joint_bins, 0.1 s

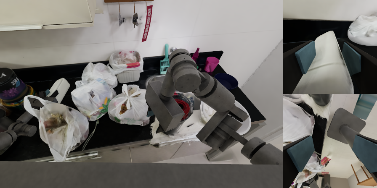R joints 159 -113 36 82 62 -121 -26, 325 -59 481, -6 12 -99, -91 -42 0, 69. L joints -102 -63 122 -48 -32 -27 -5, 624 565 292, 97 -10 -20, -11 -99 -1, 50. Torso joints 146. Base. Camera 70 -1 954, 64 -1 -77, 1 -100 1

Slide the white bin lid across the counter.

128 128 128 128 128 128 128 212 141 125 111 108 127 141 141 150 128 128 128 128
